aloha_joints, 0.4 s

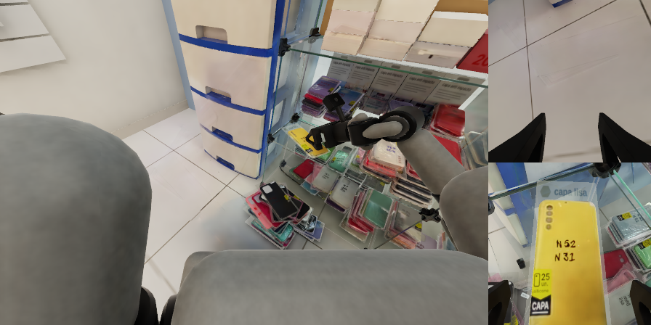R joints -5 50 5 -141 66 67 17, 532 -194 374, 72 25 -65, 39 -92 9, 87. L joints -46 99 -79 -78 40 -45 -24, 370 518 333, 71 -31 -63, -67 -58 -46, 39. Torso joints 13. Base. Camera 66 60 727, 69 0 -72, 0 -100 0
[-0.800, 1.735, -1.386, -1.367, 0.701, -0.781, -0.426, 0.43, -0.085, 0.875, 0.082, -2.453, 1.144, 1.163, 0.301, 0.97, 0.013, 0.000, 0.000, 0.000]

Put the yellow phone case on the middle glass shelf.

[-0.800, 1.735, -1.386, -1.367, 0.701, -0.781, -0.426, 0.44, 0.008, 0.832, 0.200, -2.538, 1.056, 1.201, 0.214, 0.98, 0.013, 0.000, 0.000, 0.001]
